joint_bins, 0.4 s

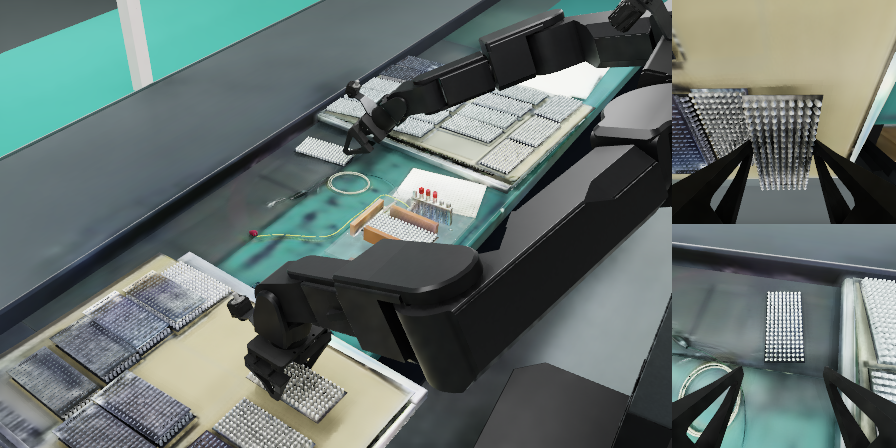R joints -62 29 87 -63 -85 -31 25, 634 -223 47, 64 3 -77, 5 -100 0, 93. L joints 69 -72 -99 90 89 12 -61, 370 457 82, 0 0 -100, -13 -99 0, 67. Camera -34 1019 892, 40 -69 -61, -86 -50 0

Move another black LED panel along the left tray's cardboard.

128 126 128 133 128 131 127 241 126 129 127 126 128 127 131 142
